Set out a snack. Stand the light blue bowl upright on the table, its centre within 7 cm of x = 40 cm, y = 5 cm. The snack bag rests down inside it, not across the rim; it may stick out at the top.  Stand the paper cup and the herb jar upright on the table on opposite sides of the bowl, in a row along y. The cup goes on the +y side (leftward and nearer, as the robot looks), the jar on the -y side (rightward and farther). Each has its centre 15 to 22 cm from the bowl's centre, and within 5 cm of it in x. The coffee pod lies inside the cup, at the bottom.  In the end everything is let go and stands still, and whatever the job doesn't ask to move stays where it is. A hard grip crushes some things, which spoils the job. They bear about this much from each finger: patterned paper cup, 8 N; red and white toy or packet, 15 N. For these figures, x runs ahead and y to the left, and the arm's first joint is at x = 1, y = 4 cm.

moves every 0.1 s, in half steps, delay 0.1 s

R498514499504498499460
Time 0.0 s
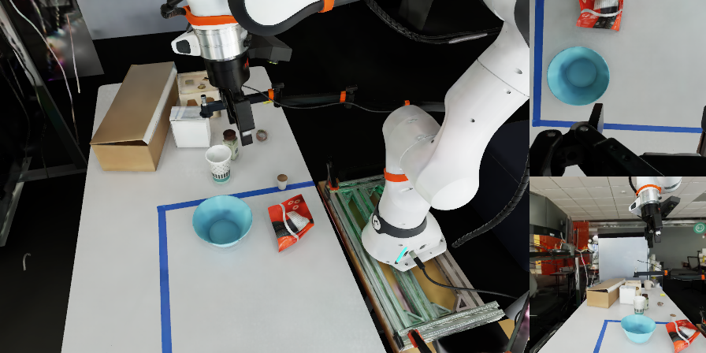C548 R488622387513598484533481408088e599550393

R496530499509498499460
R495556496517496499460
R490578497523494499464
R489608494534492498473
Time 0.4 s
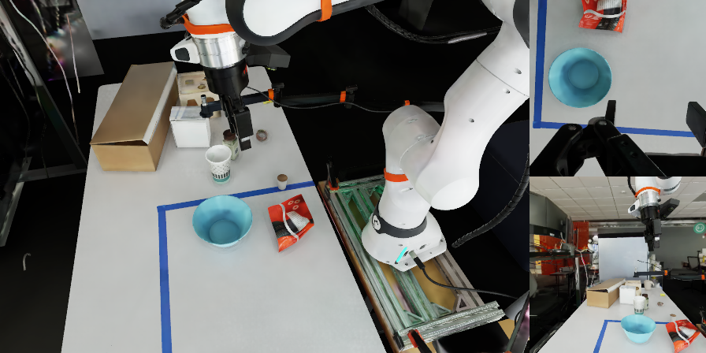C548 R488626386514598488535484408062e598550393

R489630494540490498482
R490648493544486499491
R490658493546484502500
R490660493545482504500
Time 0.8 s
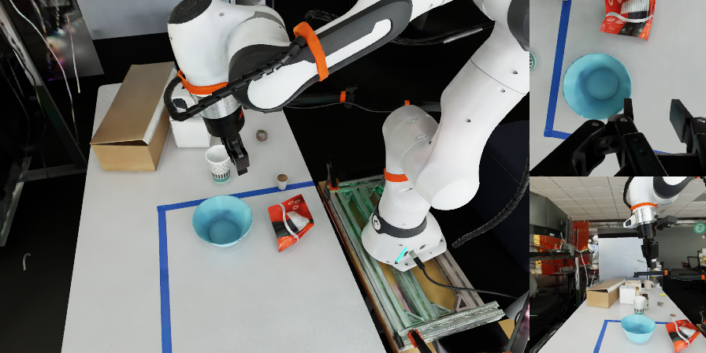C548 R486645386515599508540501408039e592549390

R492660493542482505500
R494658494540480506500
R494658494537478508500
R496658492533476508500
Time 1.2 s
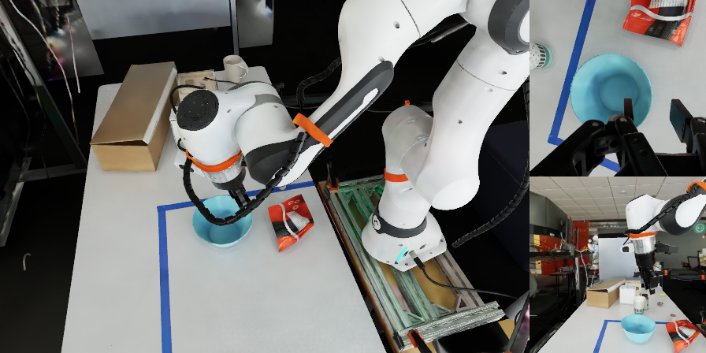C548 R485669385511594531549522416039e581548385

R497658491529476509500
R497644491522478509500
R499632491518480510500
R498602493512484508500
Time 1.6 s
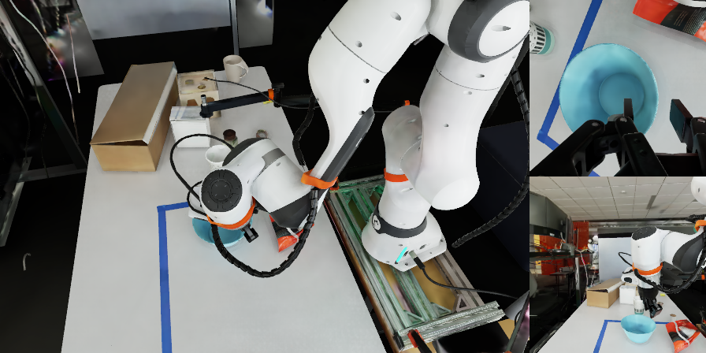C548 R485692384502589546559536427039e566550380

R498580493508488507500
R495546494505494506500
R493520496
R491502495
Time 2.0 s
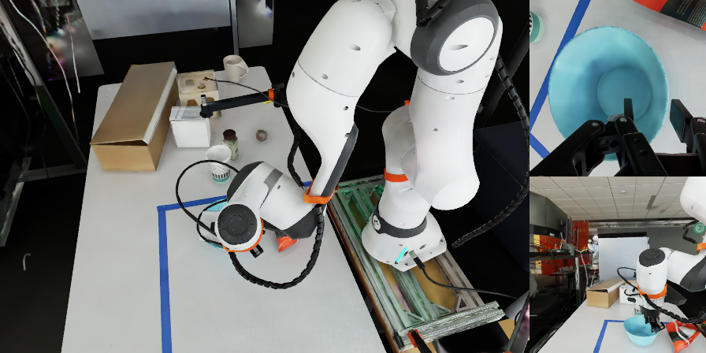C548 R485704384498587550562540433039e555553378

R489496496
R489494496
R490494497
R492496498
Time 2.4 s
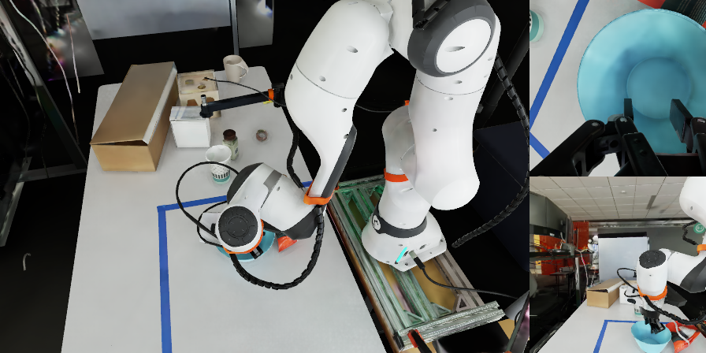C548 R485705383497587550562541433039e554554377

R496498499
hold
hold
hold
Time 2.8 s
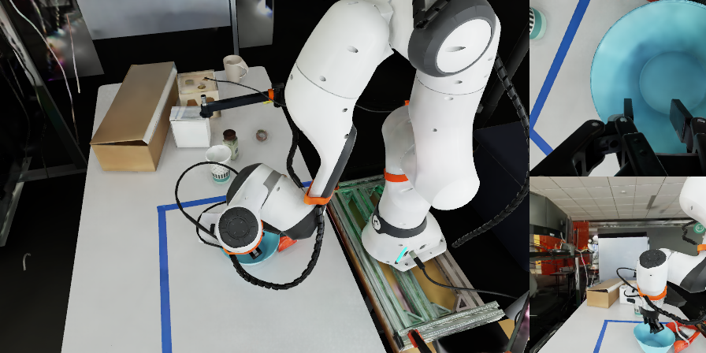C548 R484704383496586550561542433039e554554377

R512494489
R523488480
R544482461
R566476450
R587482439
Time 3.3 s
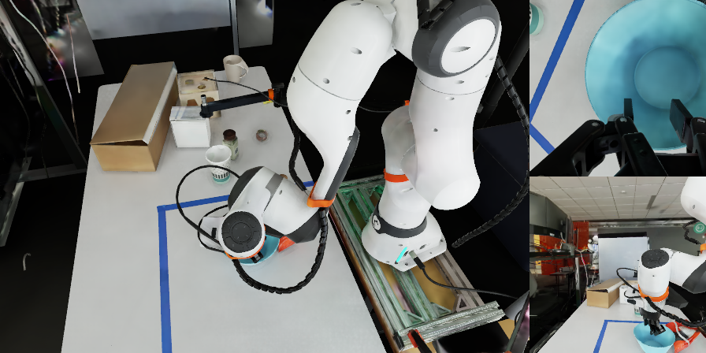C548 R485704379495587550562542434039e555553376

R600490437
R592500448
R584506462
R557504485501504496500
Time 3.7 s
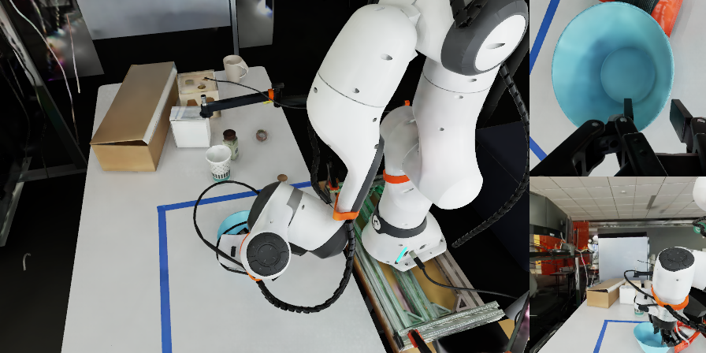C548 R497705367494587549562542434039e560552374

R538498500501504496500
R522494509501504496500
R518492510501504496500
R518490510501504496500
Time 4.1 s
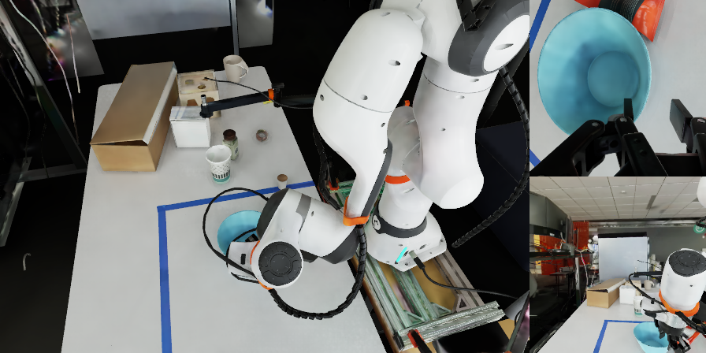C548 R500706366494587549563542434039e561552374

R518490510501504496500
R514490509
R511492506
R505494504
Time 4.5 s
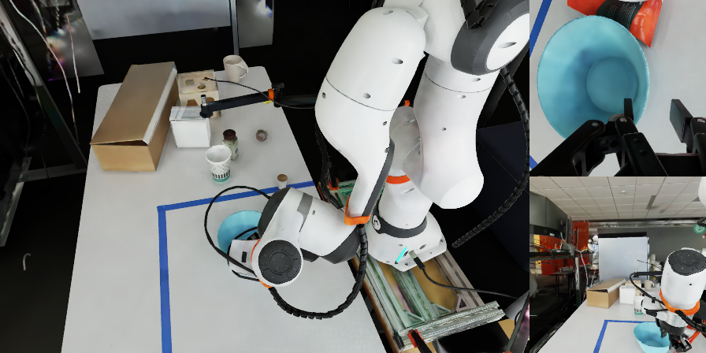C548 R501705367496587549561541433039e562552374

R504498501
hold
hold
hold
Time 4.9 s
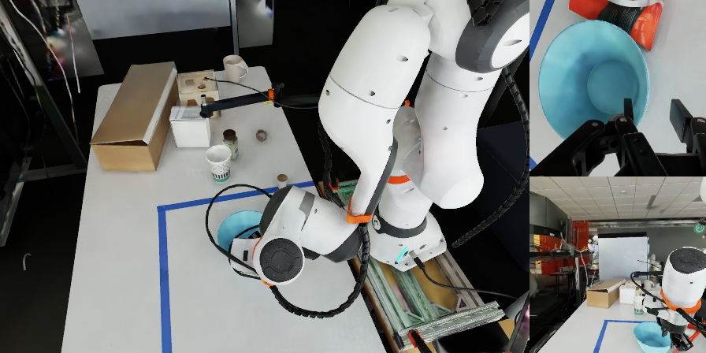C548 R502704367496587550562541433039e562551374

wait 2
R497534516
R498568533
R494586544
R492598546
R493588536
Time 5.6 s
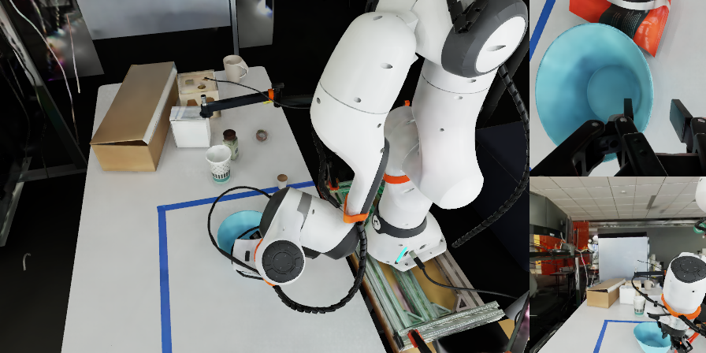C548 R503710371496586551563542435039e558553374

R490574526
R484550512
R480534502497502503500
R480524498496502505500
